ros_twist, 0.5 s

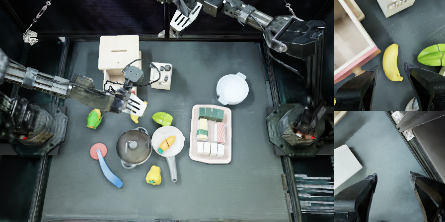R 356 -50 142, 16 20 -97, 82 -58 1, 48. L 82 116 93, 44 -24 -87, -50 -87 0, 40. Camera -303 7 900, 40 -1 -92, 0 -100 1

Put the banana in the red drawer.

right_twist: {linear: {x: 0.000, y: 0.000, z: 0.001}, angular: {x: 0.00, y: 0.00, z: 0.00}}
right_gripper: {position: 0.047}
left_twist: {linear: {x: 0.003, y: 0.006, z: -0.075}, angular: {x: -0.01, y: 0.00, z: 0.01}}
left_gripper: {position: 0.040}
